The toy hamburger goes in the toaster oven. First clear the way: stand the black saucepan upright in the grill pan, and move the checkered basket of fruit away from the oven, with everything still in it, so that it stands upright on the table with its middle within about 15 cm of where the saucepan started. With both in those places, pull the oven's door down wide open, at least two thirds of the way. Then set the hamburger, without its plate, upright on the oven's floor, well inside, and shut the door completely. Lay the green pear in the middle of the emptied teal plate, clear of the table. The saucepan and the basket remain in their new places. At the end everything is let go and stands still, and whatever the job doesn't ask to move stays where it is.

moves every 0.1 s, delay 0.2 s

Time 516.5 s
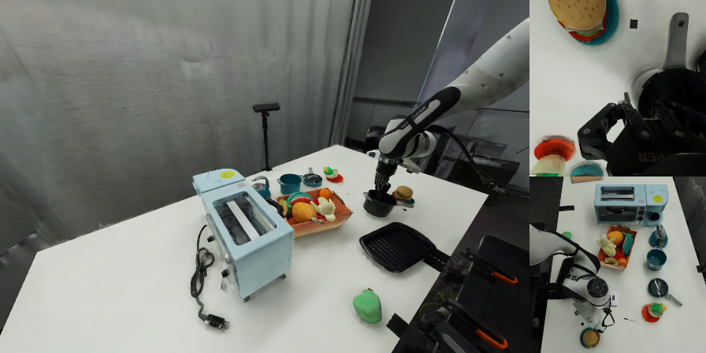C531 R634633426498600492474491404029e652486349

hold
hold
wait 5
R500500501500500500473
R500500501500500500473
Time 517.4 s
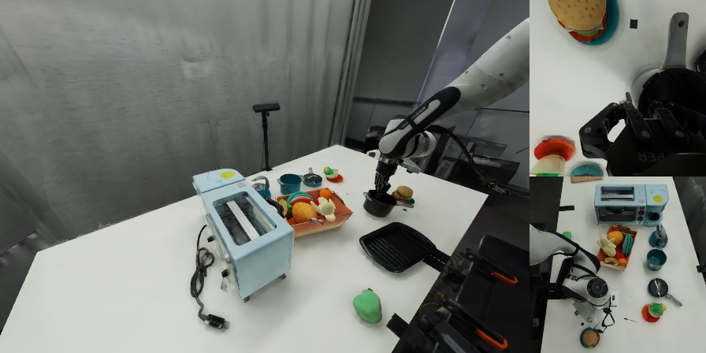C531 R634633426498600492474491404025e652486349

R500500501500500500476
R500500501500500500485
R500500501500500500494
hold
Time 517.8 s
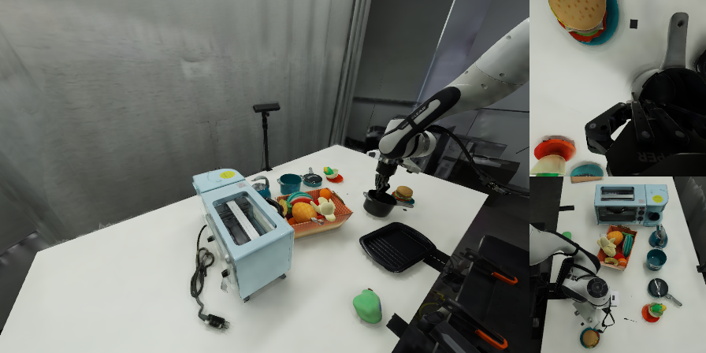C531 R634633426498600492474492404004e652486349

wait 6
R500494500
R500486500
R500486500
R500486499
R500488498
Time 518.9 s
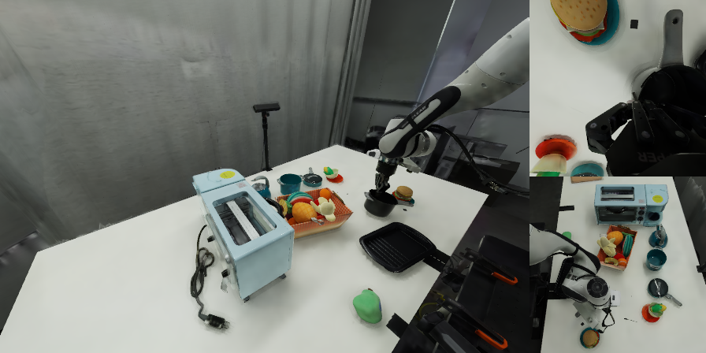C531 R634632427498600493474492404004e652486348

R500491496
R500492496
R500492495
R500493496
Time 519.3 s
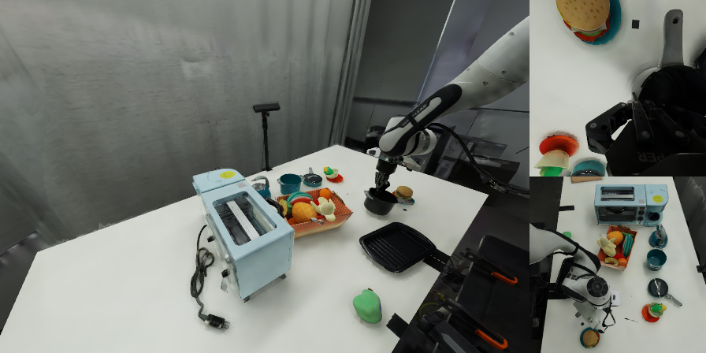C531 R634631427498600492474492404004e652485348

R499494497
R499497497
R499499497
R499501497
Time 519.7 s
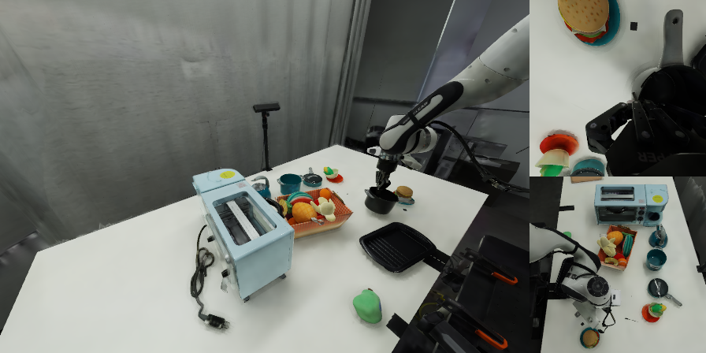C531 R634629427498600492474492404004e652484347

R499501498
hold
hold
hold
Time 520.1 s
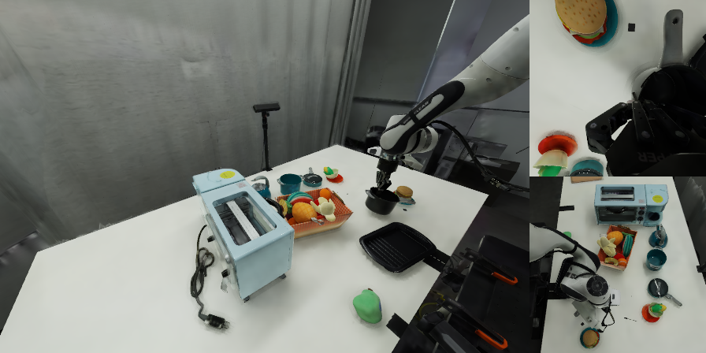C531 R634629426498600491474491404004e652483347

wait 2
R500481500
R499462499
R497460484
R494465467
R493476454
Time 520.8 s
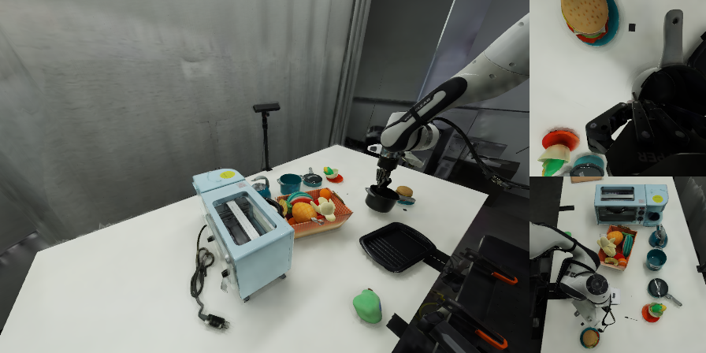C531 R633623427498600493474493404004e652480344

R492487447
R491492447
R491494449
R490494450
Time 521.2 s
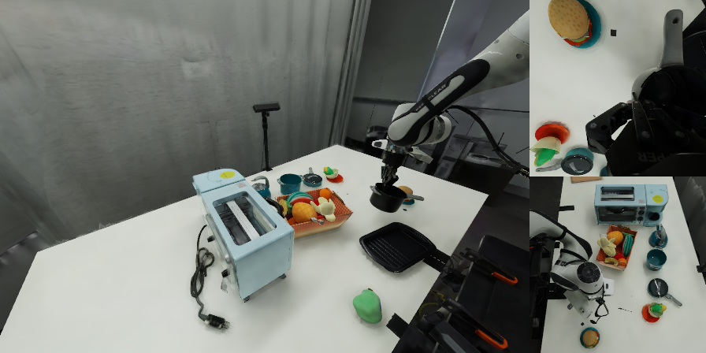C531 R631617411498600490475490404004e652470336

R489493451
R489492452
R489491453
R489491454502502501496
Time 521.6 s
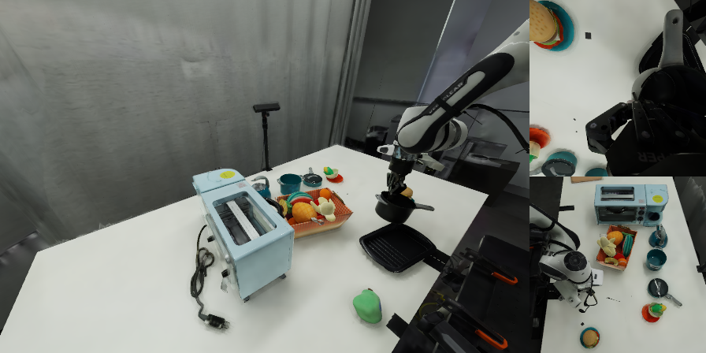C531 R629617396499599490475490404004e652464329

R489490455502502501496
R489500458502502501496
R489508462502502501496
R491511472502502501496
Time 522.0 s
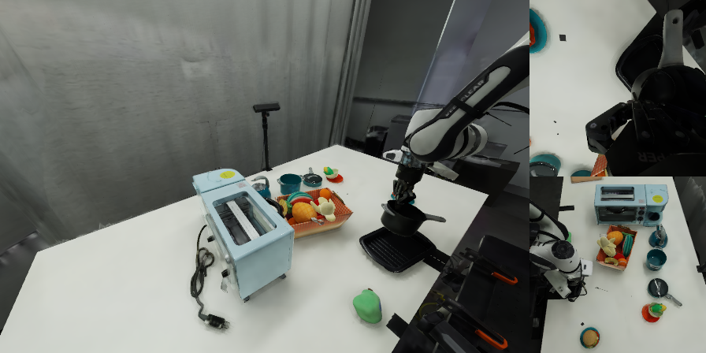C531 R626617383498599490475489404004e651461324

R493517486502502501496
R495520498502502501496
R495522506502502501496
R496524510
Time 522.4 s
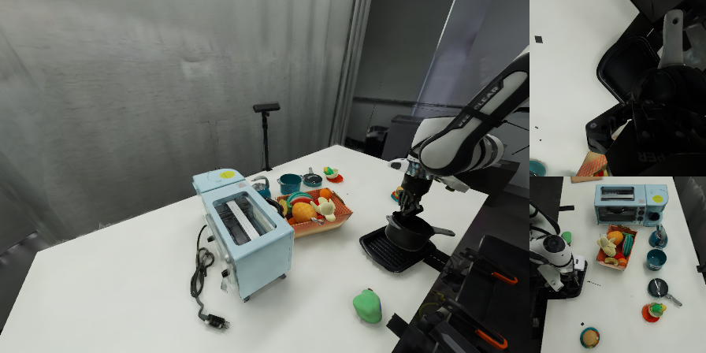C531 R625621373498599490475490404004e650460323

R496523511
R496521512
R496518514
R496516515
